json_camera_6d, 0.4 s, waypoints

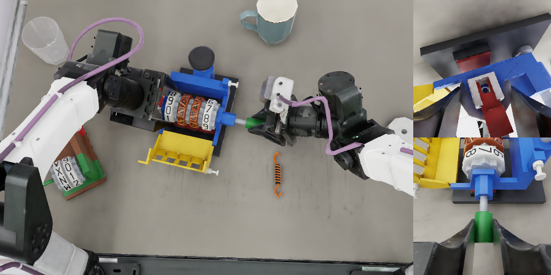R 95 -27 853, -88 -10 47, 25 -93 28, 22. L -76 -64 883, 39 8 92, 23 -97 -2, 62. Camera 891, -7 -31 -95
{"right": {"position": [0.095, -0.027, 0.853], "rotation": [-0.402, -0.367, -0.839, 0.253, -0.925, 0.283], "gripper": 0.022}, "left": {"position": [-0.076, -0.064, 0.883], "rotation": [-0.889, -0.221, 0.402, 0.234, -0.972, -0.017], "gripper": 0.062}}

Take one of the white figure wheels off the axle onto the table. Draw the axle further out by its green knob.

{"right": {"position": [0.118, -0.020, 0.849], "rotation": [-0.398, -0.367, -0.841, 0.248, -0.926, 0.286], "gripper": 0.018}, "left": {"position": [-0.076, -0.065, 0.882], "rotation": [-0.887, -0.211, 0.410, 0.221, -0.975, -0.023], "gripper": 0.051}}
